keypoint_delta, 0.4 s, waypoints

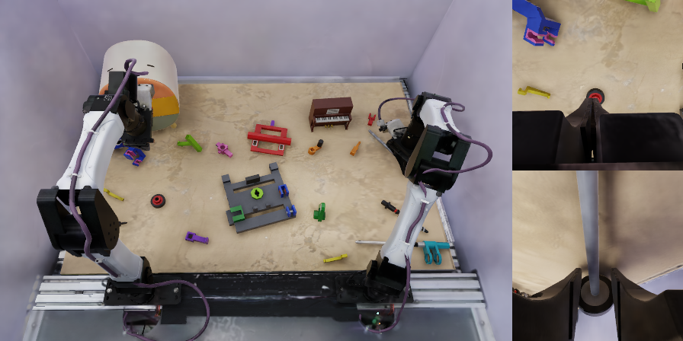R 494 953 541, -2 99 -13, 85 9 52, 32. L -298 783 517, -1 91 41, 100 1 1, 0. Camera 966, 0 87 49, 100 0 0

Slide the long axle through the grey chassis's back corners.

R498491500503502509495500504 L500500500
